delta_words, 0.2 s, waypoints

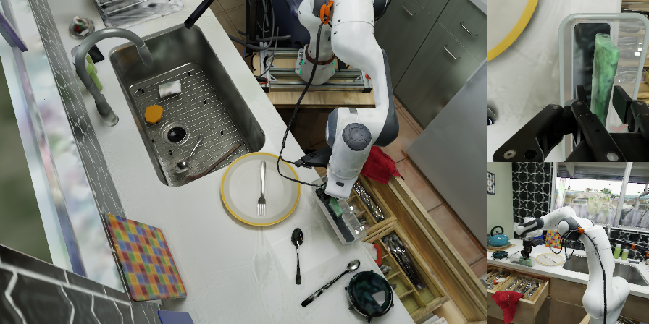R 288 1069 404, 4 100 -8, 91 -1 41, 34. Camera 1382, 0 89 45, 100 0 0

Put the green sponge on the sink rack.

R right 4 tipaway 0 close 34
